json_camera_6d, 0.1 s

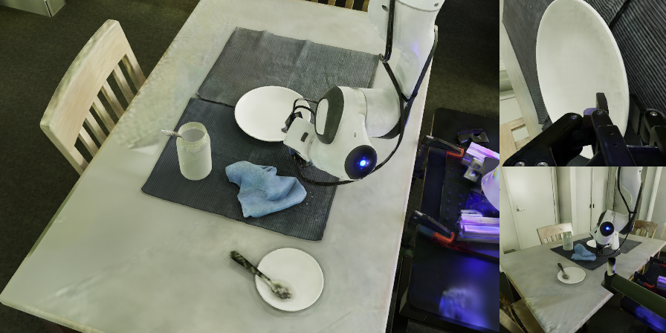R 96 -78 1276, -32 -21 92, 23 93 29, 26. Camera 977, 0 -62 -78
{"arm": {"position": [0.096, -0.078, 1.276], "rotation": [0.917, -0.311, 0.252, 0.234, 0.927, 0.293], "gripper": 0.026}}

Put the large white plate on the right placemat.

{"arm": {"position": [0.096, -0.076, 1.273], "rotation": [0.915, -0.316, 0.252, 0.238, 0.925, 0.296], "gripper": 0.026}}
